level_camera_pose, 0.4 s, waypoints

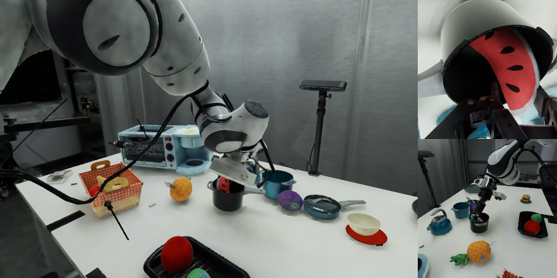R 39 371 764, -22 81 54, -90 -38 20, 43. Camera 468, -1 27 96, 100 5 0
R510593441478581554410462520043

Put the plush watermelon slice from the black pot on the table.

R510588441478582553410462520003
